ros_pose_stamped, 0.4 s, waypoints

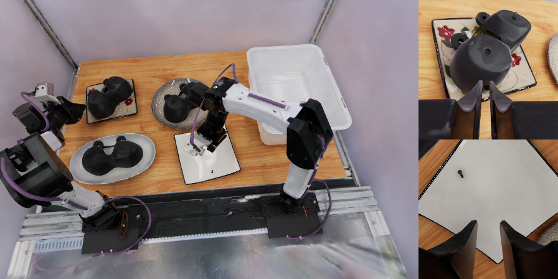R 199 -42 120, -31 30 -90, 60 80 6, 30. L 393 420 140, 94 -23 -25, -15 -94 31, 6. Camera -166 -18 847, 47 -3 -88, -8 -100 -1
right_pose: {position: {x: 0.1992, y: -0.0424, z: 0.1204}, orientation: {x: -0.302, y: -0.927, z: -0.096, w: 0.201}}
right_gripper: {position: 0.0298}
left_pose: {position: {x: 0.3929, y: 0.4196, z: 0.1403}, orientation: {x: 0.790, y: 0.032, z: 0.588, w: 0.171}}
left_gripper: {position: 0.0058}

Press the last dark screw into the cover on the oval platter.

right_pose: {position: {x: 0.1777, y: -0.0465, z: 0.1086}, orientation: {x: -0.268, y: -0.943, z: -0.052, w: 0.189}}
right_gripper: {position: 0.0296}
left_pose: {position: {x: 0.4083, y: 0.4200, z: 0.1478}, orientation: {x: 0.763, y: 0.025, z: 0.619, w: 0.182}}
left_gripper: {position: 0.0000}
